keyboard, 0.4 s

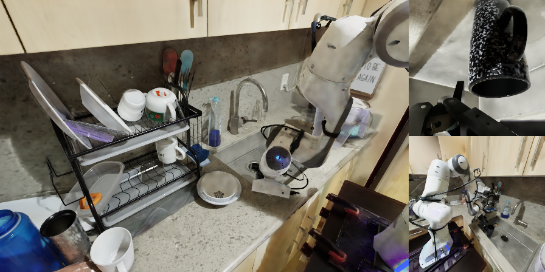R 274 613 687, 19 73 65, -96 -1 29, 88. Camera 633, -1 52 86, 100 2 0

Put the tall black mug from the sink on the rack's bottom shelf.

> d9 f16 w29
